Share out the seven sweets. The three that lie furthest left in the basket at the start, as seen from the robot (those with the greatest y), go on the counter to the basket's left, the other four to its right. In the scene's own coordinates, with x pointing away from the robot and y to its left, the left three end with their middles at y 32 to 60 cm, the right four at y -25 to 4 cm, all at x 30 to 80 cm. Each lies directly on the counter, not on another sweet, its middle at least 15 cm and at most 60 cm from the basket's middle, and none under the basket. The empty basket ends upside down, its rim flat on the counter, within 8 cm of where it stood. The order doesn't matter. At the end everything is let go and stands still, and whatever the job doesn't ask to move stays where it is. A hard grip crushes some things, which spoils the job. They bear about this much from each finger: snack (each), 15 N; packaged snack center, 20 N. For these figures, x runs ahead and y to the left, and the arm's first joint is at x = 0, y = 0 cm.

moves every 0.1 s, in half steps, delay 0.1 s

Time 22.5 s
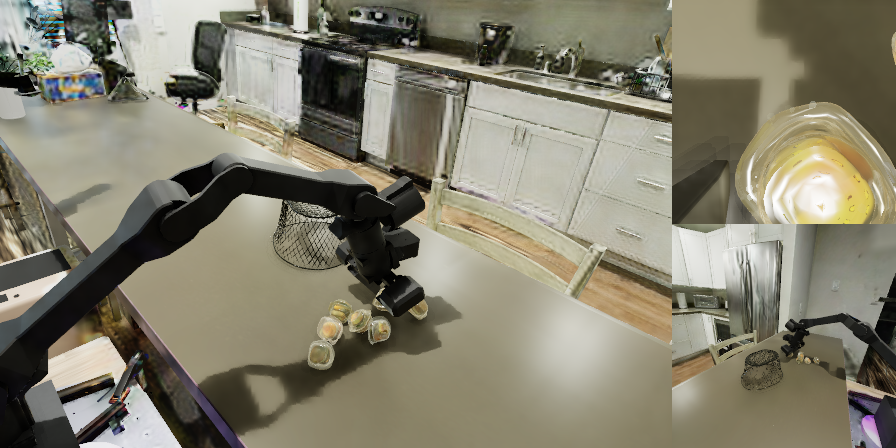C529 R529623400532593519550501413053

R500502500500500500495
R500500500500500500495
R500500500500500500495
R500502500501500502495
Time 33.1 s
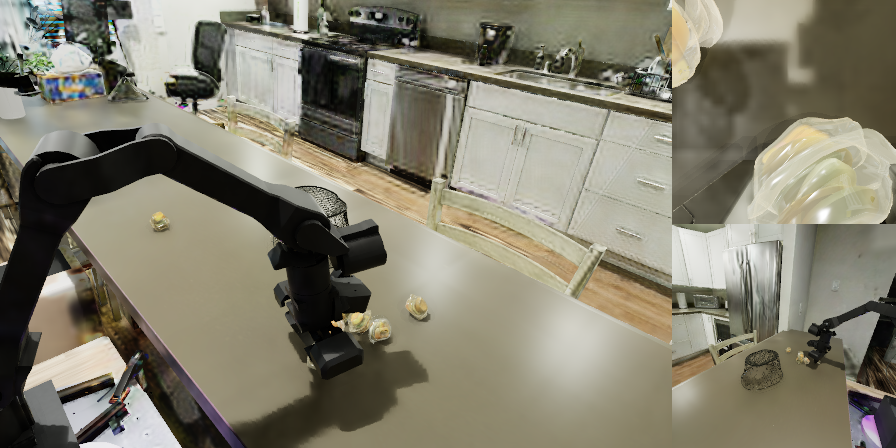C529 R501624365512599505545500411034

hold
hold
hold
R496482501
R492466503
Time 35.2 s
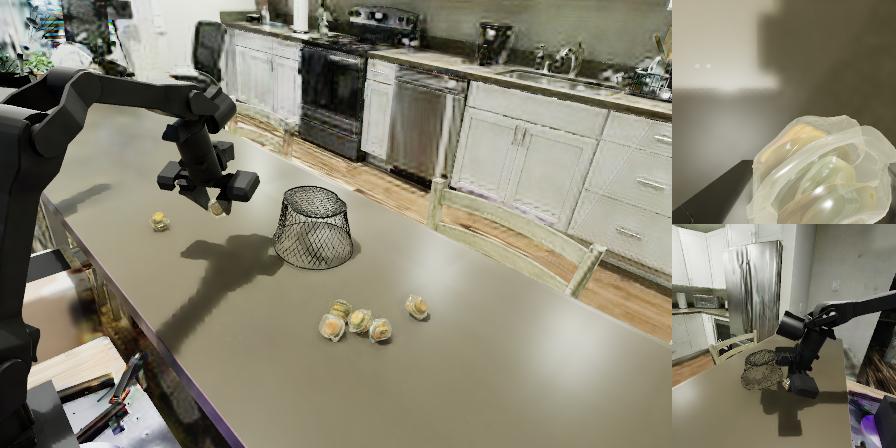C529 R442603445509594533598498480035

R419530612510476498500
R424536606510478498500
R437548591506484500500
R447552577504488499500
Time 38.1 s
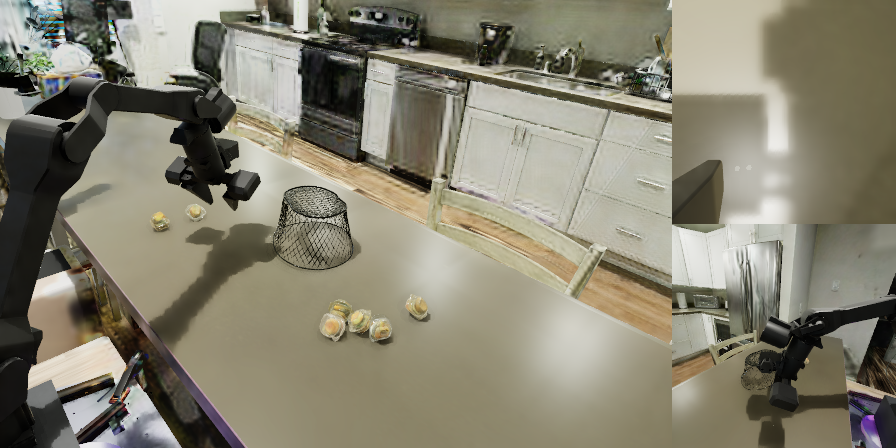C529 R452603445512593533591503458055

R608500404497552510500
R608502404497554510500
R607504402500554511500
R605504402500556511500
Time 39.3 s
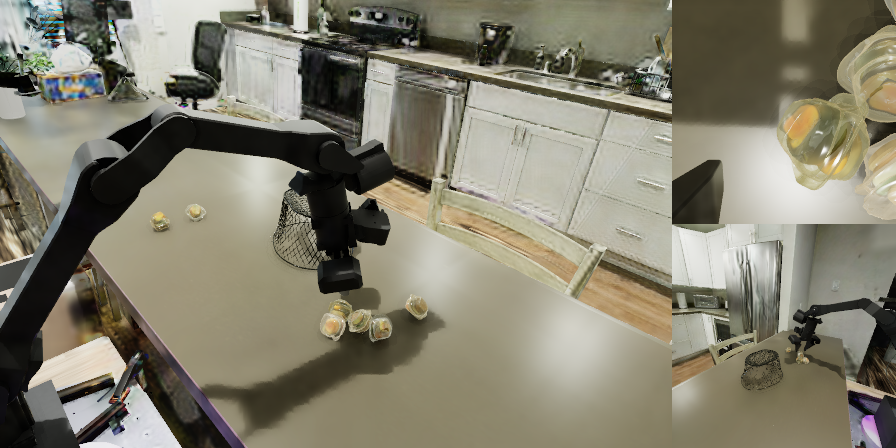C529 R513607387521597512499512401055

R554498449501520502500
R536498466500512500500
R516498486
R505500496
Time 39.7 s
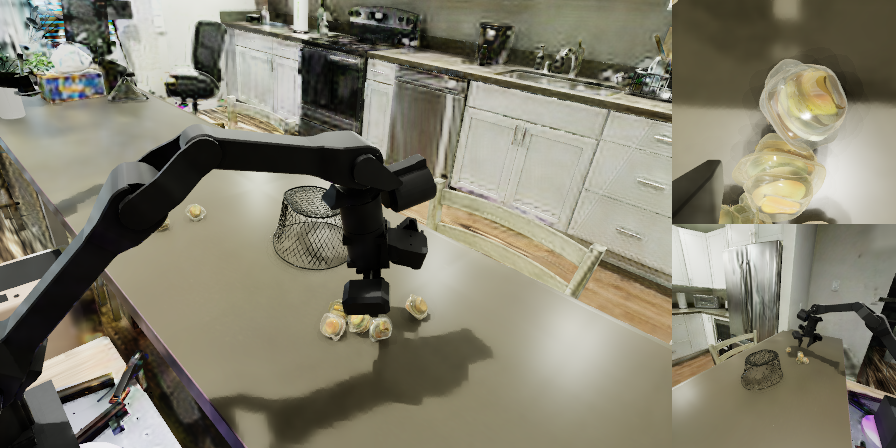C529 R521606379522597510489513401055

hold
hold
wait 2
R503516503
R506530506
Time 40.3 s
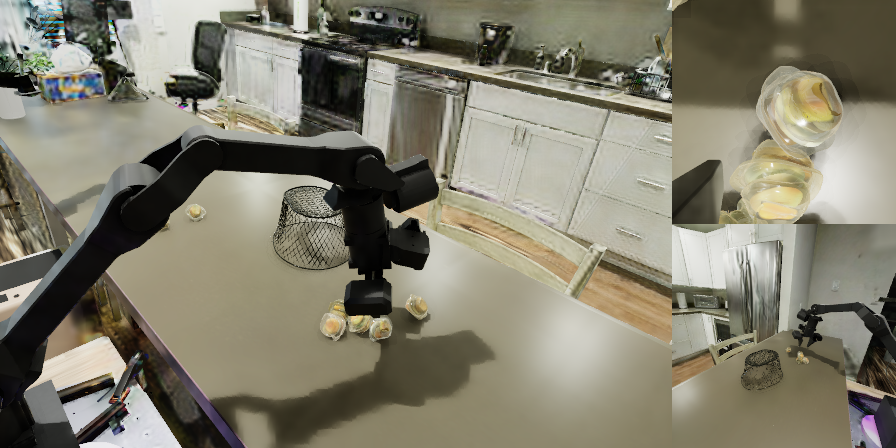C529 R521608379522597510490513401055

R510550509
R512558510
R512558509
R511550507
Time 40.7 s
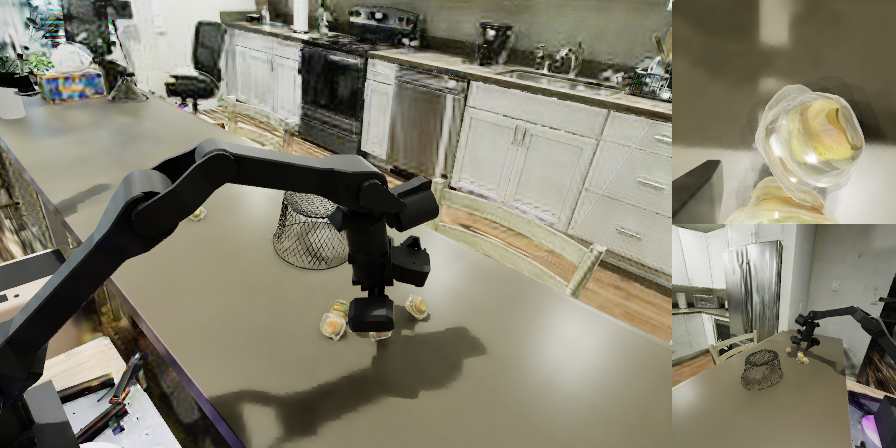C529 R523619381521597510490513401055

R508534504
R505524502
R503510501500500500495
R500504500500500500495
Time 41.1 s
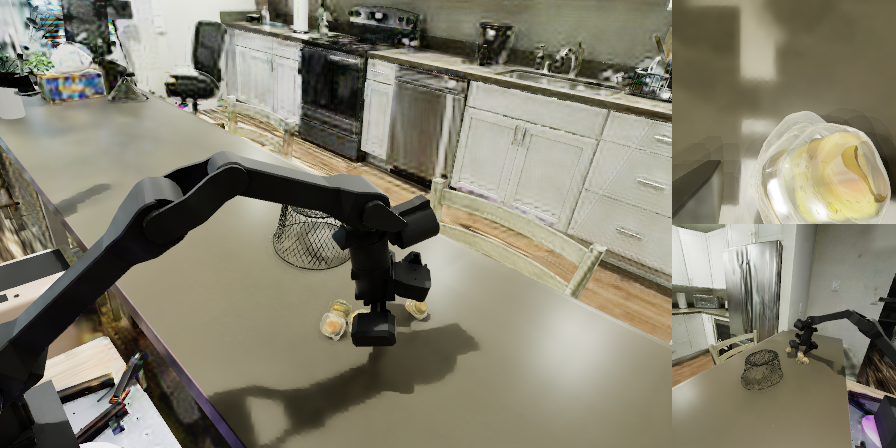C529 R524623382521597510490513401051

R500500500500500500495
R500500500500500500495
R500500500500500500495
R498500501500500500495
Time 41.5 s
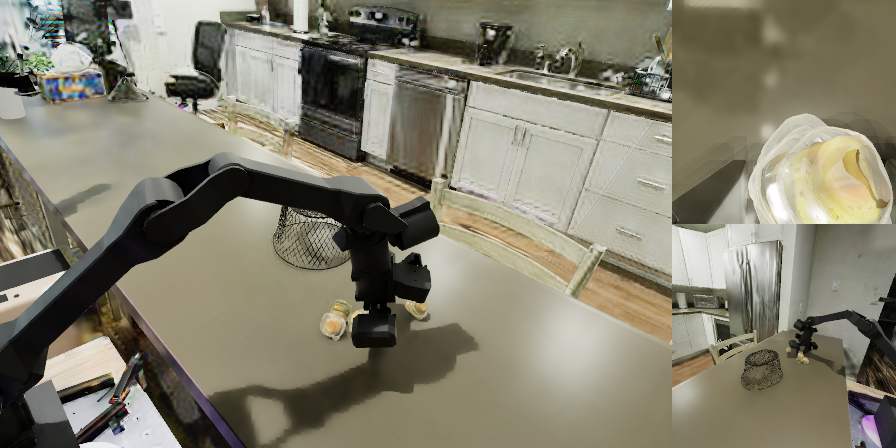C529 R524623382521597510490513401041

R500500500500500500495
R500500500500500500495
R502498499502500499495
R500502500500500500495
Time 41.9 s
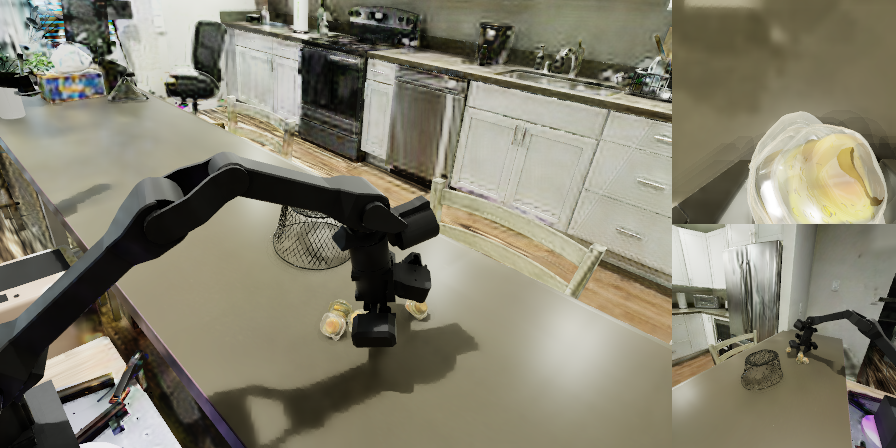C529 R524623382522597510490513401033

R500500500500500500495
R500500500500500500495
R499500498500500500495
R498500501500500500509
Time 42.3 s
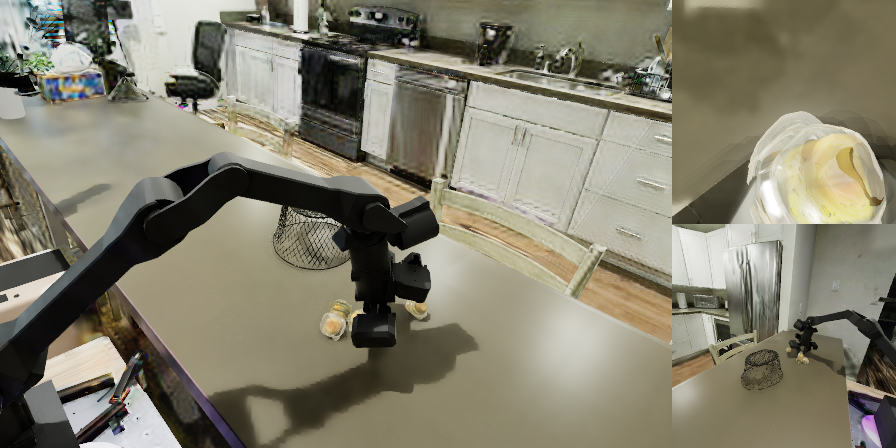C529 R524623382522597510490513401032

hold
hold
hold
R496484499
R489468500
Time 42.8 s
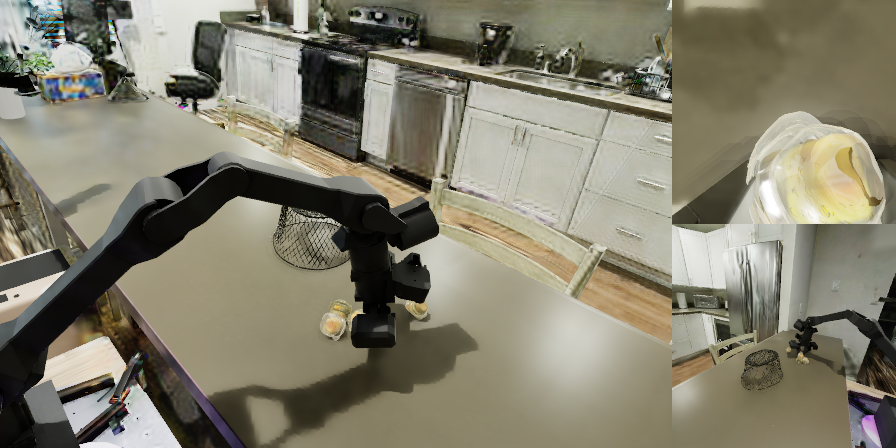C529 R524621381521597510490513401033

R465444515500492500500
R443432529500488500500
R413436553502480499500
R397444567501476497500
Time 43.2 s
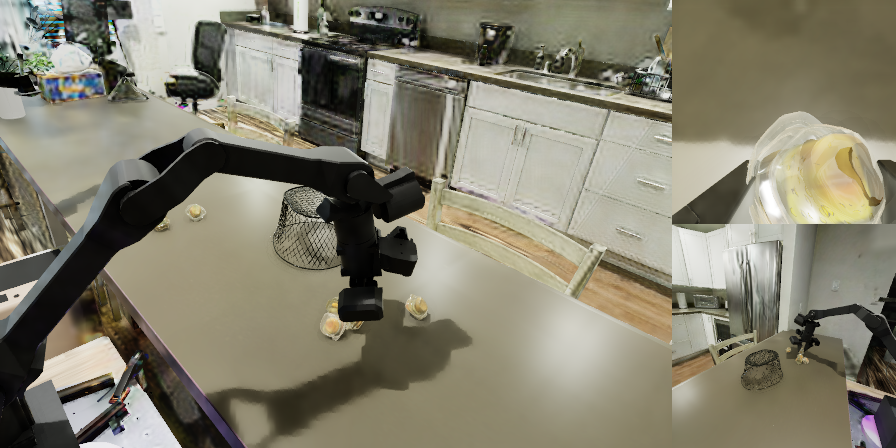C529 R511608389521597513500513401033

R385460576501470497500
R382466579501468497500
R380476580503466497500
R380480580503466497500
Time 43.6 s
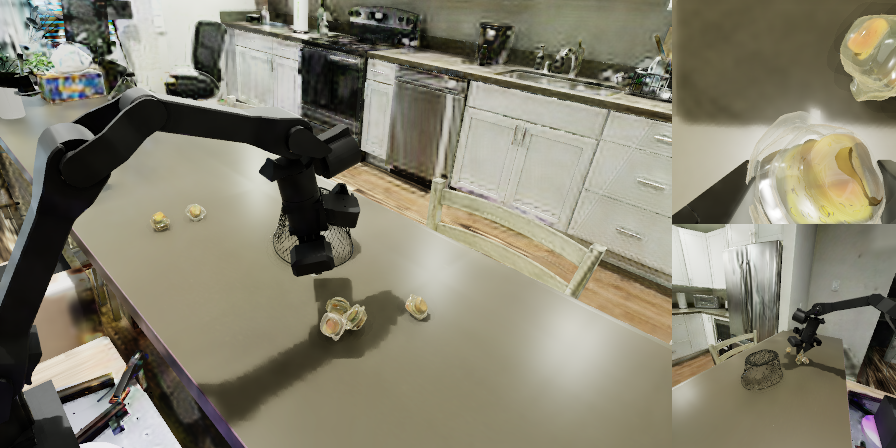C529 R491602402520596518519514403033

R380486580503464497500
R378490580503464497500
R378492580503462497500
R377496578504464499500
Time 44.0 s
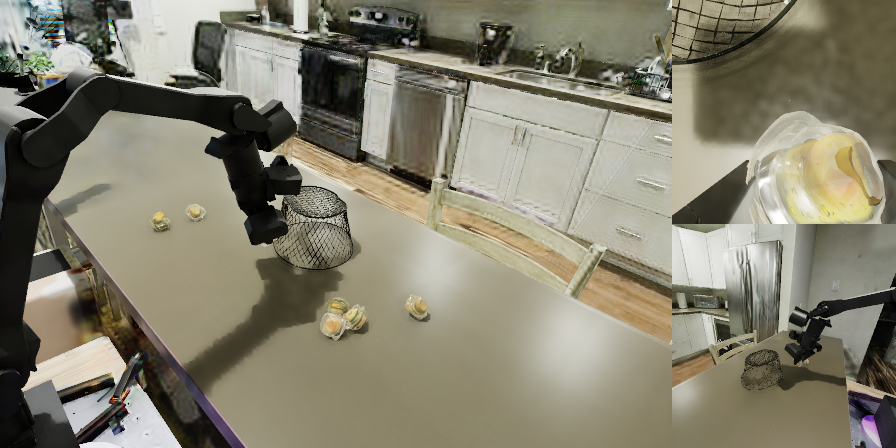C529 R467600418516595525544516411033

R379498578504464499500
R377500578504464499500
R378502580503464497500
R376506581504464499500
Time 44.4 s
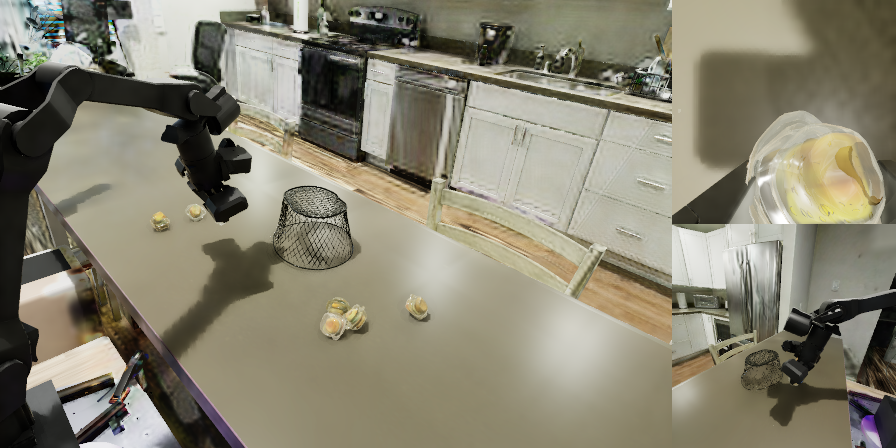C529 R444600434510595531565517426033

R379510578506466498500
R379512578506468498500
R379518578504470499500
R379522578504470501500
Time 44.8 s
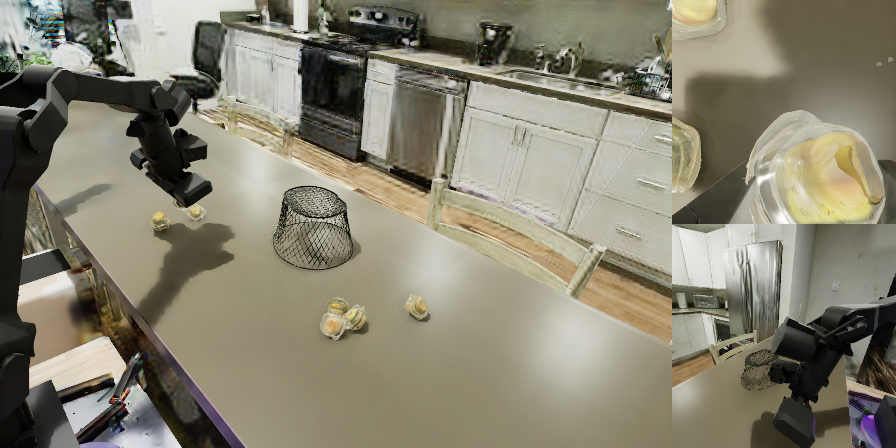C529 R417603452503593536581519445033

R384532574504472501500
R390538572504476501500
R406544564504480501500
R422550556502484499500
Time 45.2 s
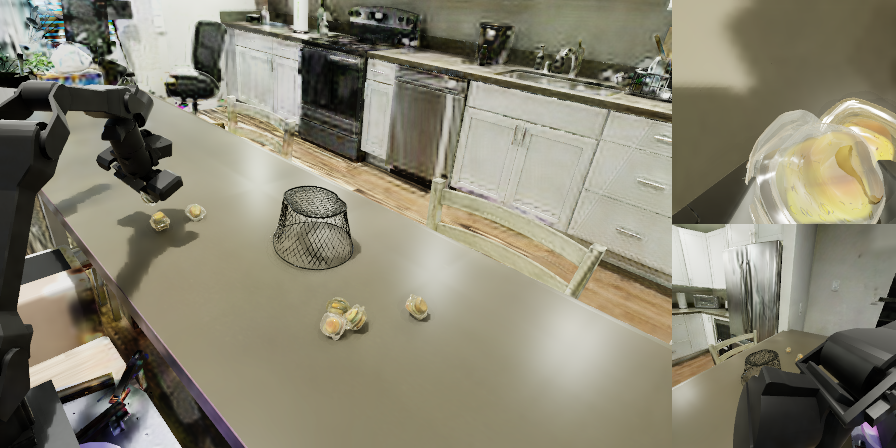C529 R397611466497592538589520459033

R450550544500490500500
R465550534
R484540521
R492530513
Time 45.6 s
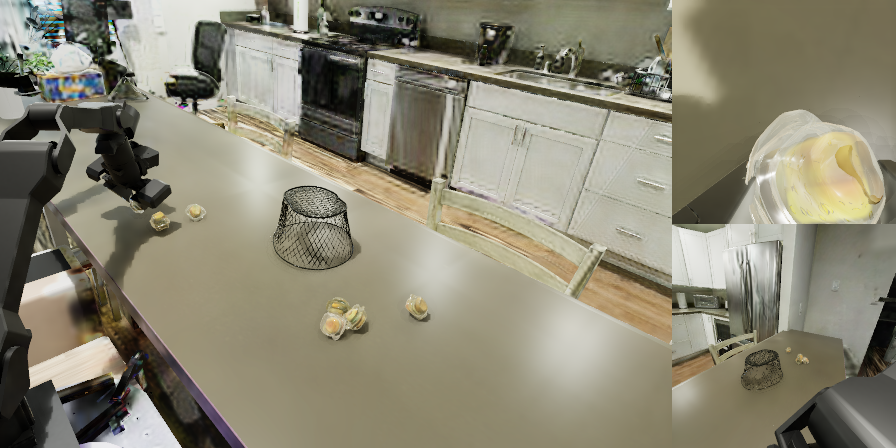C529 R391620471495593538590520462033

R498514507502498499522
R499504504502498499522
R500500500500500500512
hold
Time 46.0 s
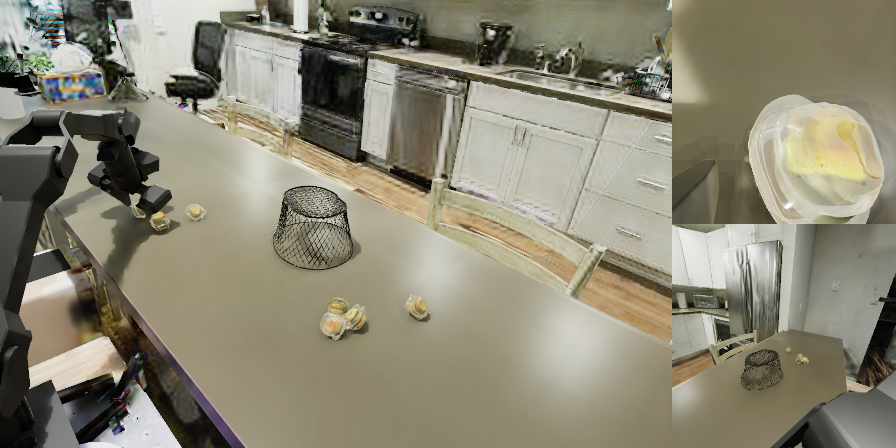C529 R391622472495592538591520463055

hold
hold
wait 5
R500488494
R502474489
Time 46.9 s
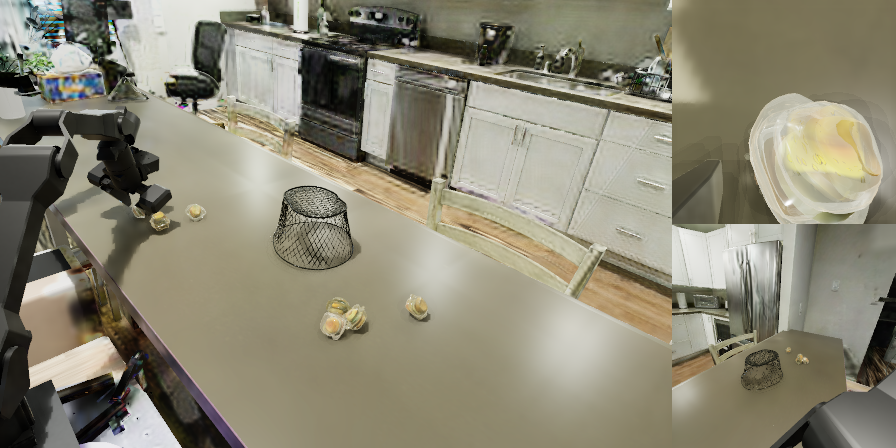C529 R391621472495592538590520462055

R513452470504500501500
R522440454510500498500
R533444445519498500508
R537452444527496499508
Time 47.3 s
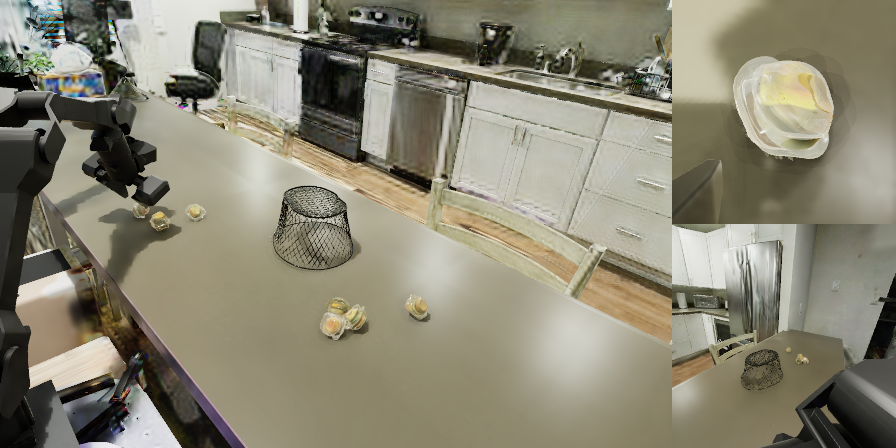C529 R396610462496589546591523465061

R541458443531496497509
R539460443531498497500
R536458442531498497507
R538456441532498495505
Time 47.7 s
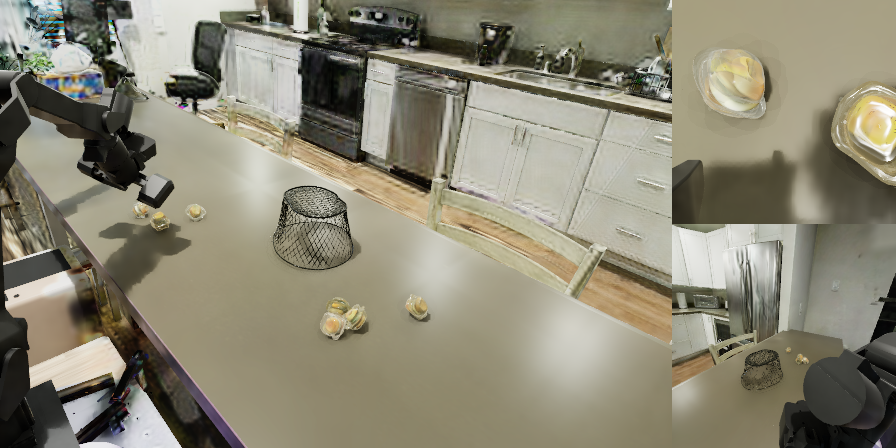C529 R403603452496578562591528471068

R538452441532498495508
R536452442532500495505
R537450444528502494506
R535450445526502495500
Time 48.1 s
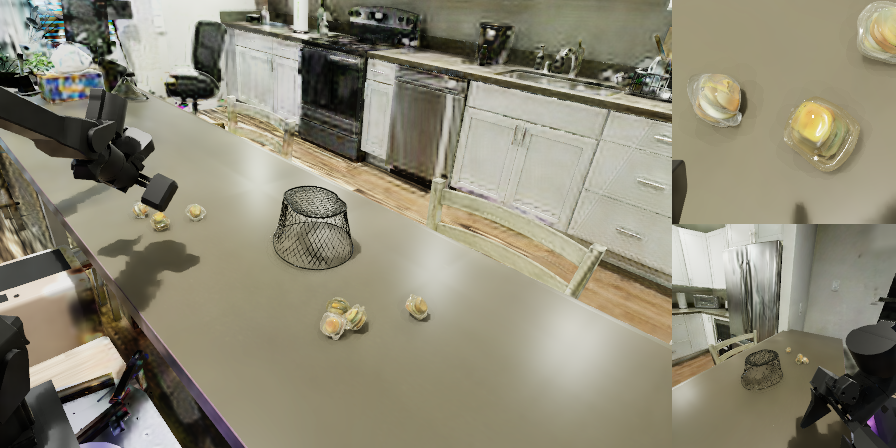C529 R411592439499561579593530478077

R527462458514502497500
R517476470
R506488487
R501498496
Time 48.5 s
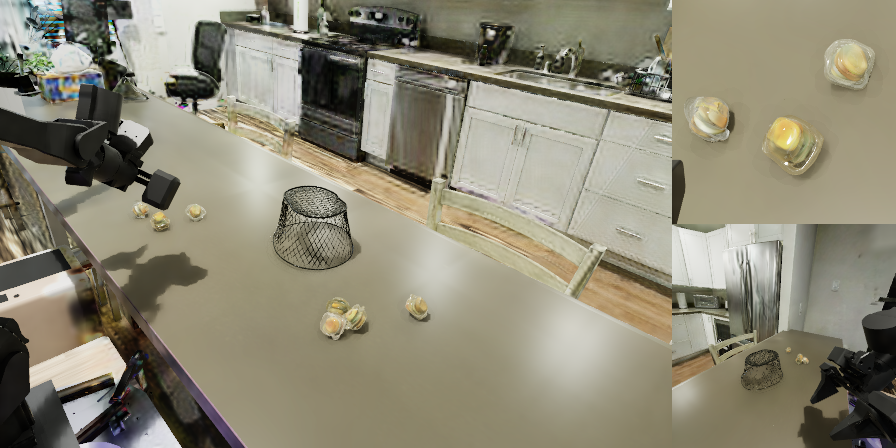C529 R414587434500558582593530478078

hold
hold
hold
hold
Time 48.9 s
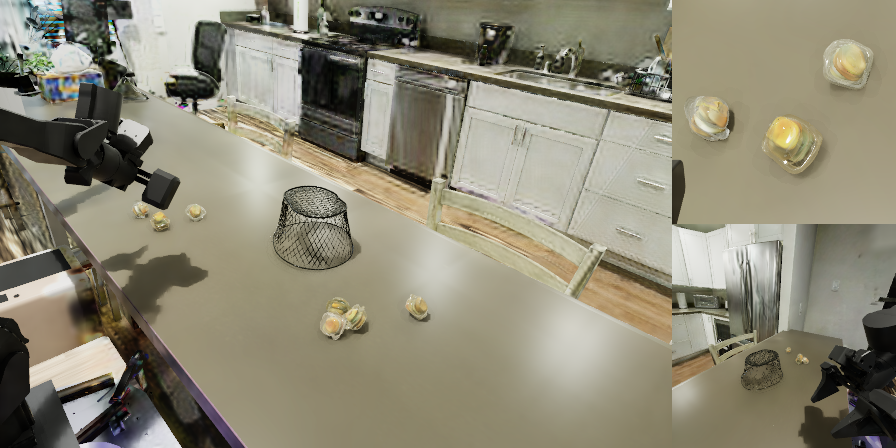C529 R414587434500558582593530478078

hold
hold
hold
hold
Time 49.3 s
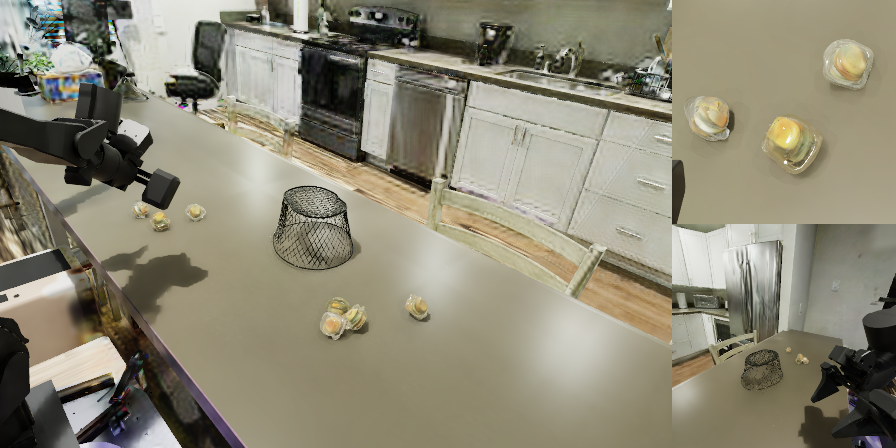C529 R414587434500558582593530478078

hold
hold
hold
hold
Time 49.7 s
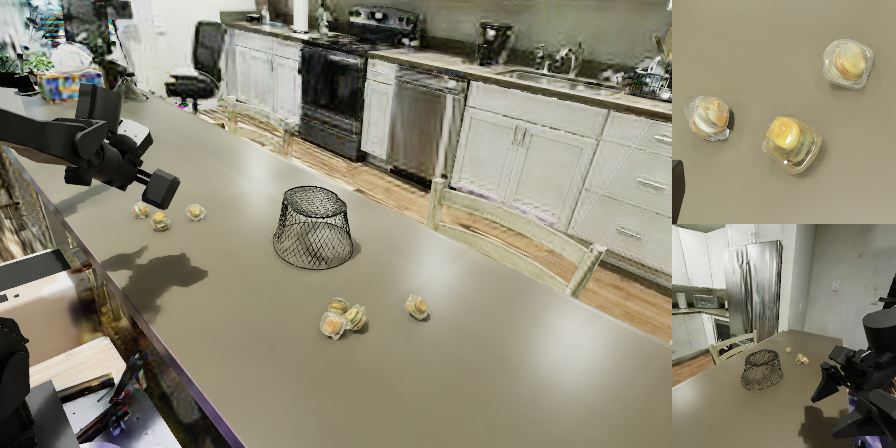C529 R414587434500558582593530478078

done
